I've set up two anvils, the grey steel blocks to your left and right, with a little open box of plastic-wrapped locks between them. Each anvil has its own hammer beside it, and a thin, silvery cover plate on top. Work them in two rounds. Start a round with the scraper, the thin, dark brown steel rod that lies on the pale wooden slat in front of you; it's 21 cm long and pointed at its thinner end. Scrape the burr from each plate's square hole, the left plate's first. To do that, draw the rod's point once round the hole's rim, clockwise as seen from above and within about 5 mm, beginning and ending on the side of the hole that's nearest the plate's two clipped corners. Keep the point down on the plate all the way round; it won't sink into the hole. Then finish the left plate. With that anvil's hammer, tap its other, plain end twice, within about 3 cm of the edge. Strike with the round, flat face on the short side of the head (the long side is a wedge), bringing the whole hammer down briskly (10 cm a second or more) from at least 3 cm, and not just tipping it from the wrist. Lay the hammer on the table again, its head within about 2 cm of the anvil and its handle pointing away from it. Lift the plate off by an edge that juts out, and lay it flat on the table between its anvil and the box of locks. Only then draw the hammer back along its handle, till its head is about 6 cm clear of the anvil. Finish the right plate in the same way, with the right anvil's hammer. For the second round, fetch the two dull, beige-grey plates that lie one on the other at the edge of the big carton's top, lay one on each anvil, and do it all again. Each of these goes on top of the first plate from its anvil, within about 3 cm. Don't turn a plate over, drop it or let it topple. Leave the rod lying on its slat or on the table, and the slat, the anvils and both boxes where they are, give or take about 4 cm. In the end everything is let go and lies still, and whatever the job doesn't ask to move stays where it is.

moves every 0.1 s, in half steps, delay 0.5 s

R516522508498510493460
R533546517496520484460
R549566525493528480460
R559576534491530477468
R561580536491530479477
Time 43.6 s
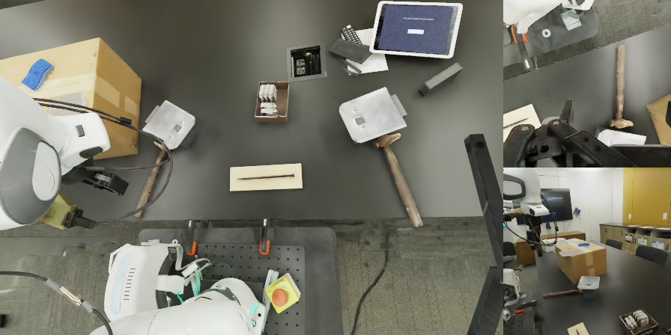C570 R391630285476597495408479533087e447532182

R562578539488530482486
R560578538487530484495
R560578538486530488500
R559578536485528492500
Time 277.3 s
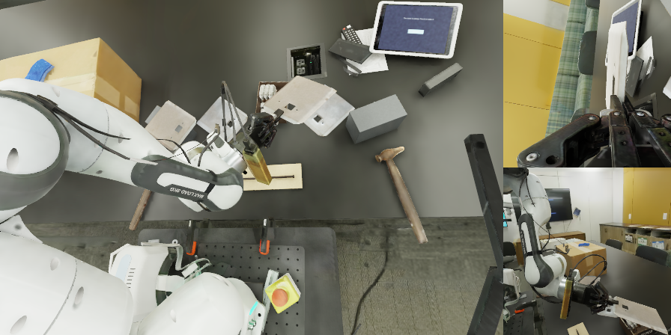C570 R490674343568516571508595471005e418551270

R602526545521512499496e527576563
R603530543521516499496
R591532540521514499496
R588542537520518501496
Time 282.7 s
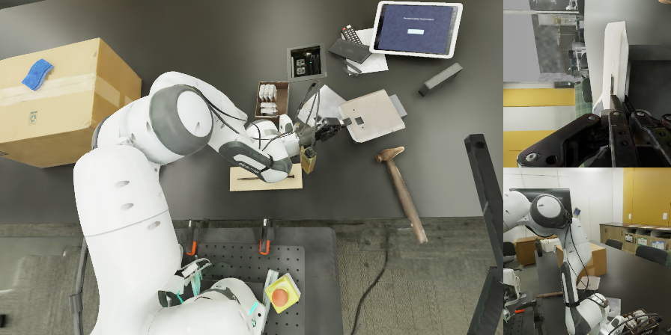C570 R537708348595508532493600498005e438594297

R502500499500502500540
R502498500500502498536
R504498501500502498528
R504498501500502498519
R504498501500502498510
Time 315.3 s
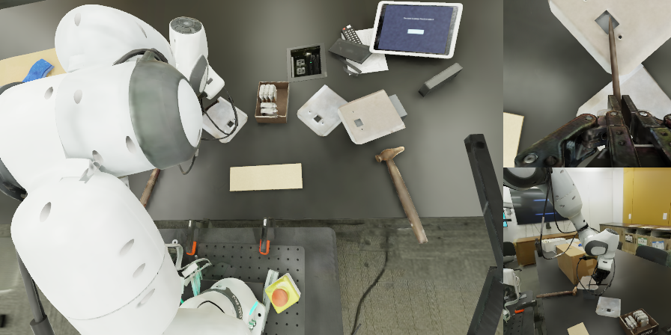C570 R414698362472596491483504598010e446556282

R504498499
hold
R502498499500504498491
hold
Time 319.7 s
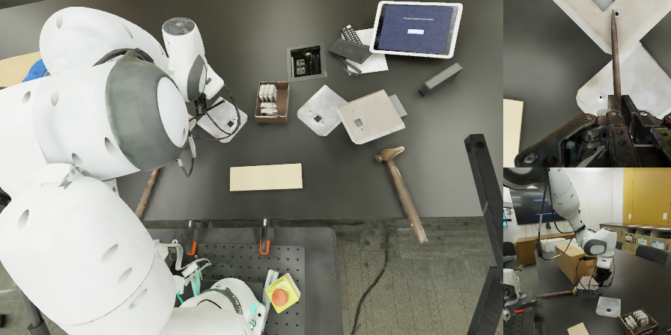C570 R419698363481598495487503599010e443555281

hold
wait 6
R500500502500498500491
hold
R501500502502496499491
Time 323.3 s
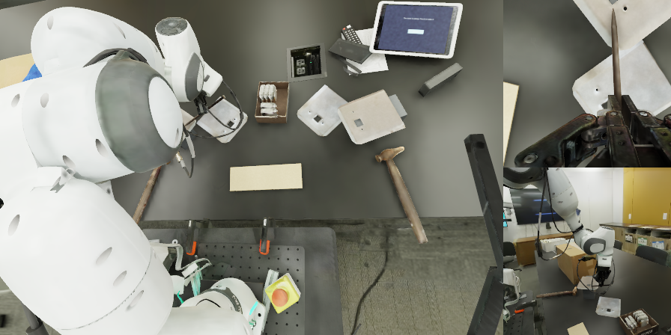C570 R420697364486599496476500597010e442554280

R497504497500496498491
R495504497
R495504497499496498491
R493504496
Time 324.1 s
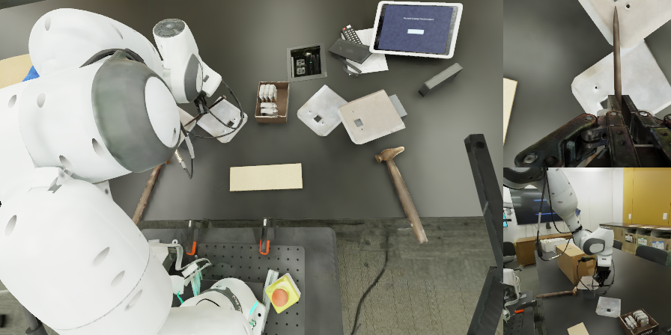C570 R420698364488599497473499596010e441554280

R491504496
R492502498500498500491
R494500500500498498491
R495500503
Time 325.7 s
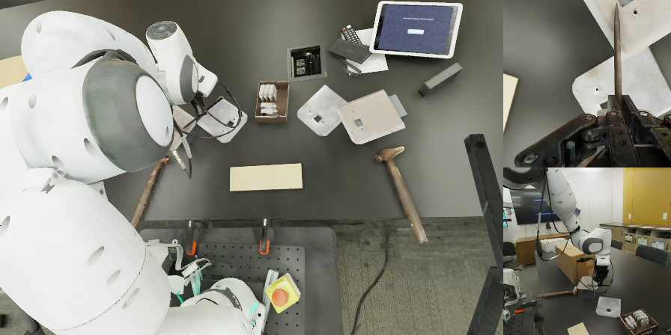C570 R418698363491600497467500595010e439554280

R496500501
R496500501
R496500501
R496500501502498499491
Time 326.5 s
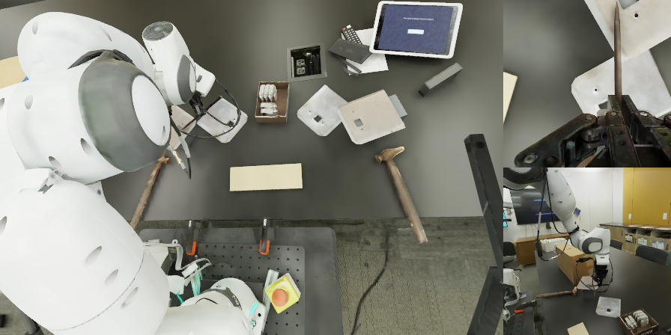C570 R417698363492600497465500594010e438554280

hold
R500464498
R500426498500498500491
R508398494500486500491
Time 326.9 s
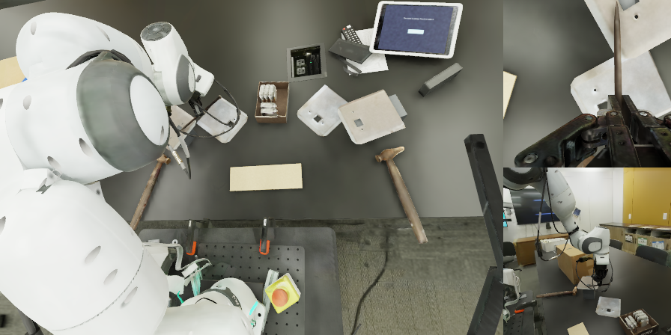C570 R417698363492600497464500593010e438554280

R517380484500478500491
R530378471498466500491
R541386461498458501491
R558400453498450501491
R565410448497448503491
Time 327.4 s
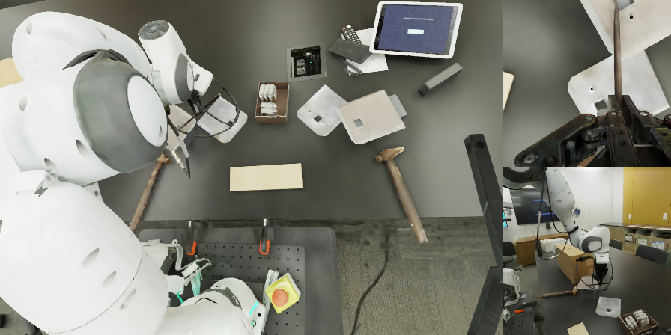C570 R417694365493600500464498593010e438551277

R574422445497444505491
R578432444497442505491
R582442445496442507491
R582450447498442510491
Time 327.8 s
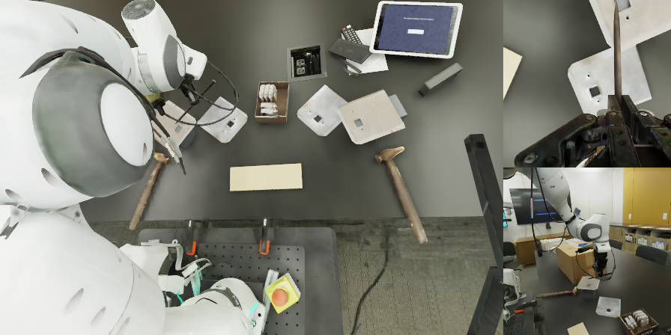C570 R422677363494600501447496585010e441543269

R581458450499442510491
R580464452499442512491
R579472458501442513491
R580476463502442515491
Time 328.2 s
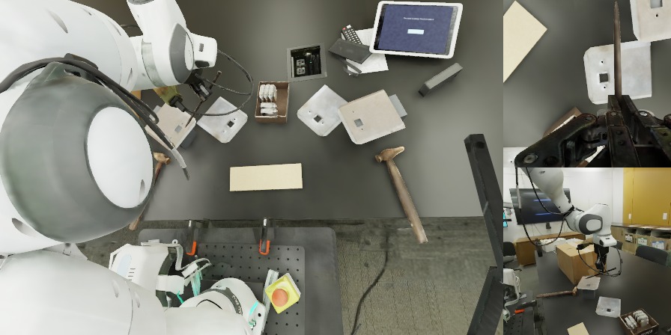C570 R434670358493600499427496568010e446537262

R580480469502442515491
R581484475505442514491
R579486481505444514491
R578490487505444512491
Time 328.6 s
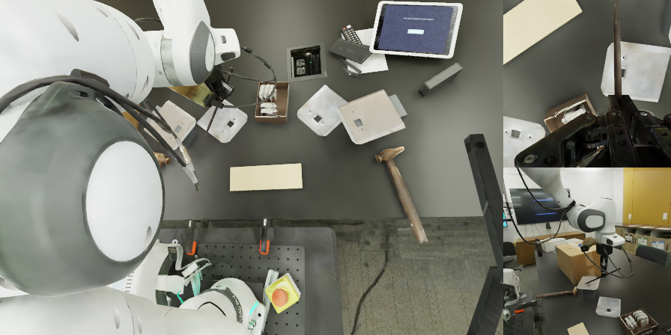C570 R446667354492600499413494549010e450535258

R578494493505446512491
R577498499505446512491
R579504506506446510491
R579508514504448509491
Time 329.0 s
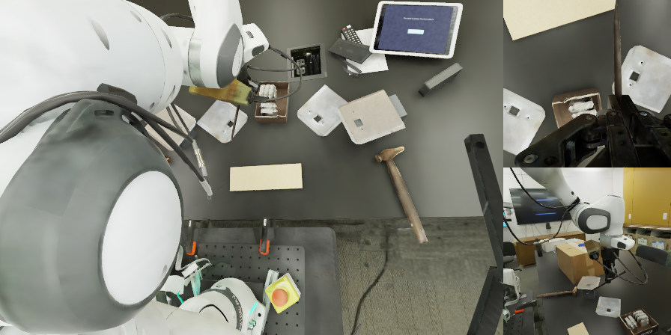C570 R461667351489599499403490524010e454534256

R581514523504448507491
R584518528503448505491
R588522529501448502491
R590524529502448500491
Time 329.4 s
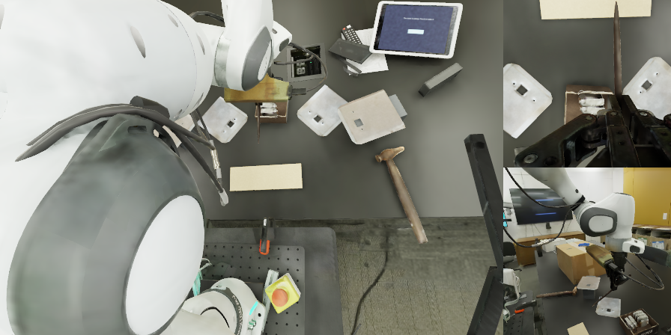C570 R476668349489599499401489496010e459535256

R592526530500448498491
R592528530499448496491
R592534530498446493491
R592538530496446493491
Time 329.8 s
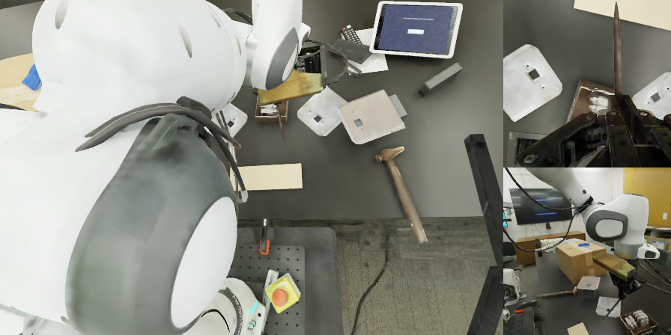C570 R487671351489599500404490476010e463537259

R587544531492446490491e530554551
R585548530491446487491e526556552
R575552530488446482491
R562554530487446480491
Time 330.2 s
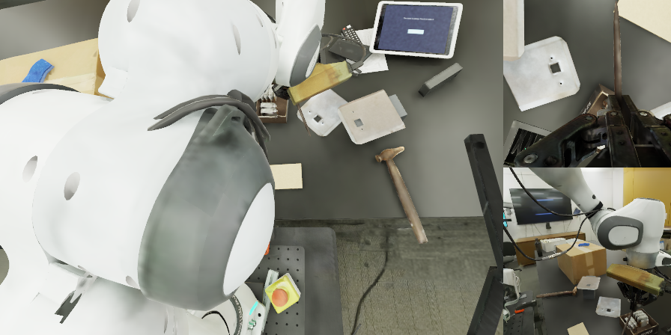C570 R501676353495600497413494451010e469543264

R546554528487446480491
R534552527488452481491
R527540523491462485491
R524532521494472490491
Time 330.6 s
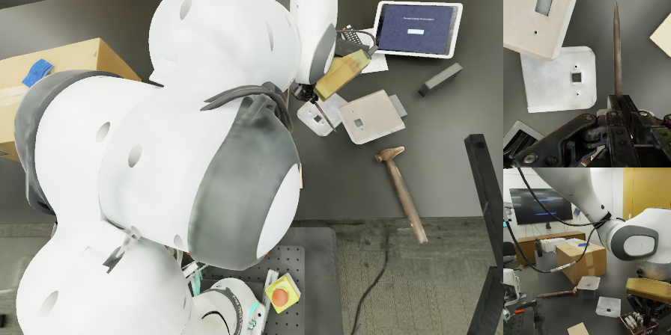C570 R512684354505600492428498431010e471549270

R522524518495480495491
R523520516497486497491
R521518516499488498491
R519512515498490500491
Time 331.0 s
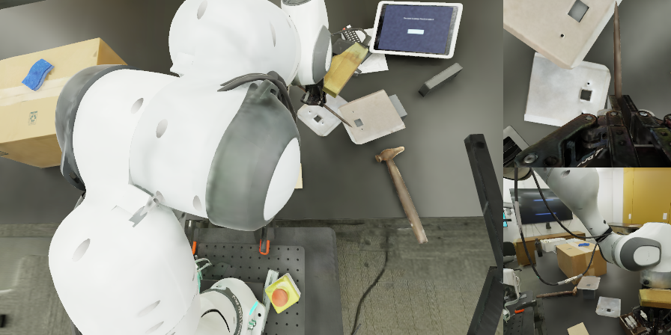C570 R515691356516598488442500419010e471554275

R517512515500492500491
R517514515500492500491
R517516515500494500491
R515514512500494502491
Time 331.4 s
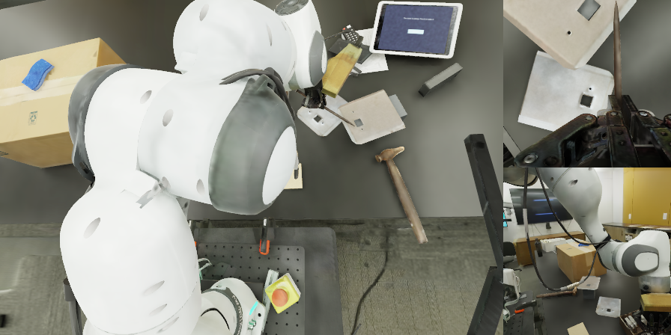C570 R516695356520597488447500415010e471557278

R515508514
R515502514
R515498514
R515498514
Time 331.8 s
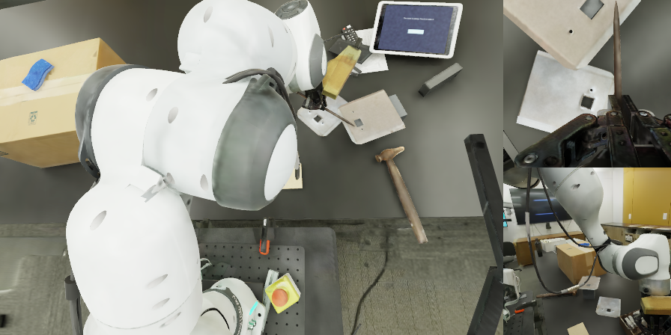C570 R516698356520597488448500415010e471558279

R515498512
R512500509
R509502506
R503502503
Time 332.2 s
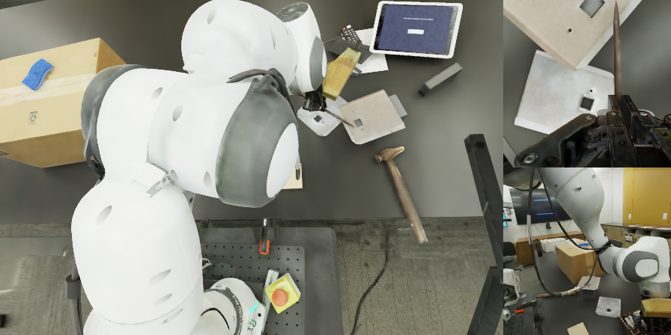C570 R516699356520597488448500415010e471559280

hold
R497500497
R495498497
R495498497
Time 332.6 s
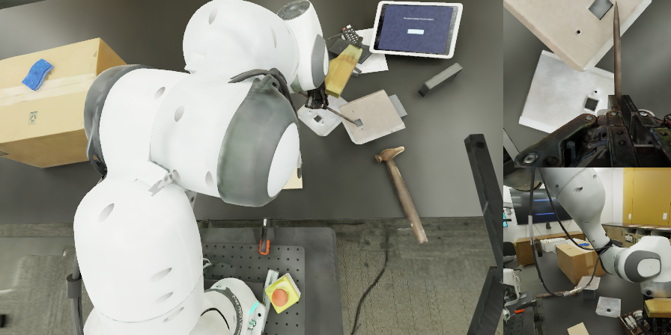C570 R518698358521597489450501413010e471560280

R495498497
R495498497
R497498497
R497496497
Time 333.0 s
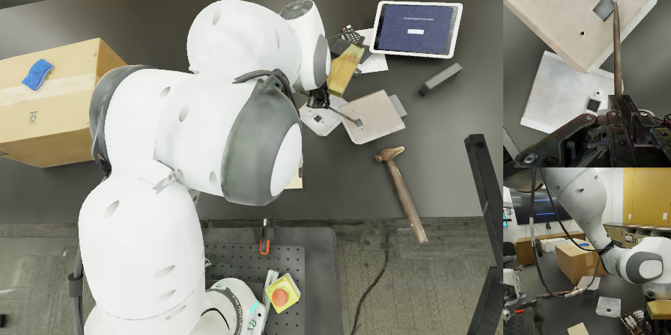C570 R519699358520597489450500413010e472560280

R499496498
R500496498
R500496498
hold
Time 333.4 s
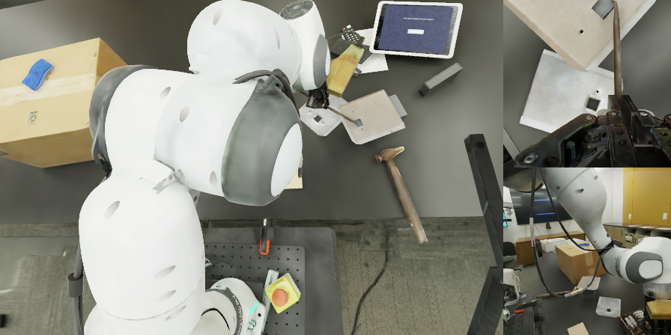C570 R518699358520597488450500413010e472560280

hold
hold
hold
hold
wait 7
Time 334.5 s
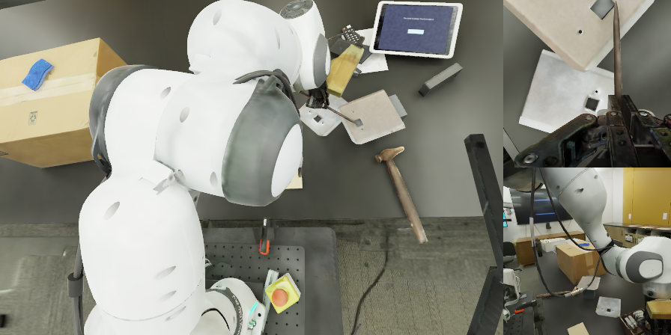C570 R518698358520597488450500413010e472560280

hold
R499500498501500502491
hold
R499502498503500505491
R500500498503500505491
R500500500505498505491
R502500500505498505491
R500500502505498505491
R499502504505498503491
R501502504505498503491
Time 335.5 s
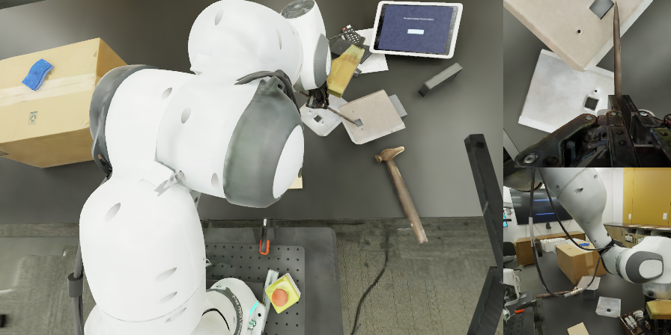C570 R518698358518598488449499414010e473560280

R501502504507498504491
R501502504505500503491
R501502502505500505491
hold
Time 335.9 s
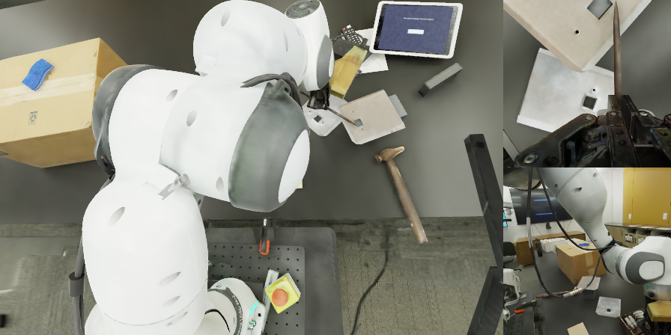C570 R518698357516598489450498414010e474560279

hold
hold
hold
hold
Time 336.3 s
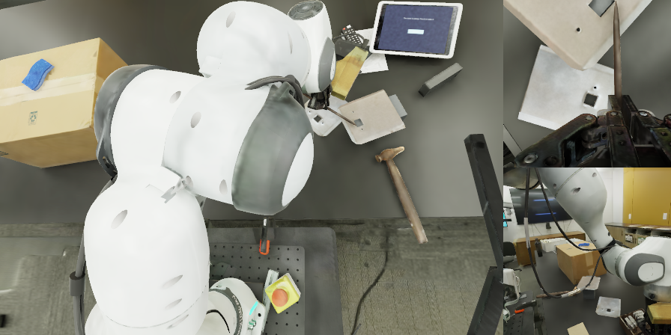C570 R518699357514599491450499414010e475559278

hold
R502500499
hold
R502500499501500502491
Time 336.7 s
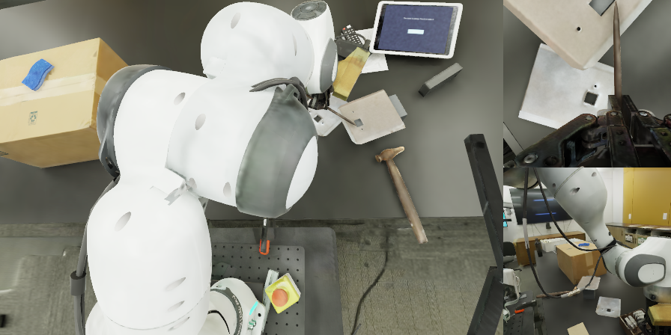C570 R518699358513599492450499413010e475559278

hold
R500500500503500505491
hold
R500500500503500505491
hold
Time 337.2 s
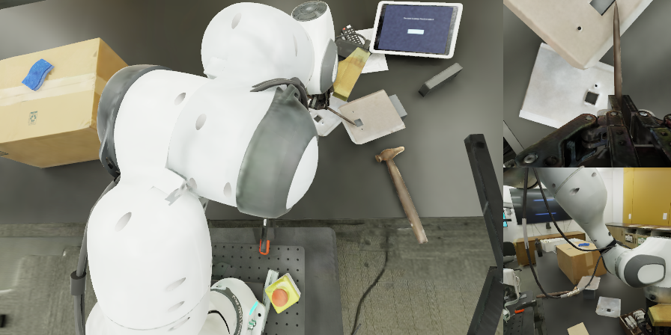C570 R518699358512599492450500413010e476559278

R500500500503500505491
hold
hold
R498502500503500505491
